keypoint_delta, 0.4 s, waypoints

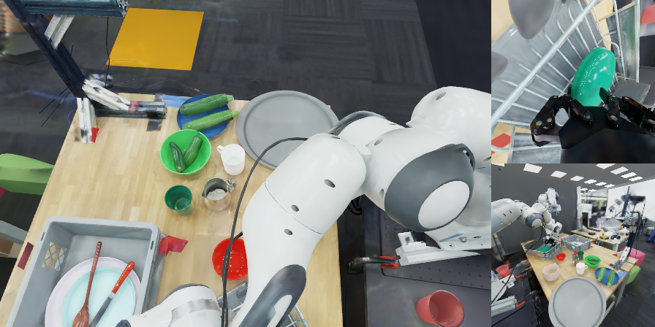R -9 823 -94, 54 82 -18, 78 -57 -26, 70. Camera 909, 0 89 45, 100 0 0

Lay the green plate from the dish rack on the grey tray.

R506499505527478491460532514
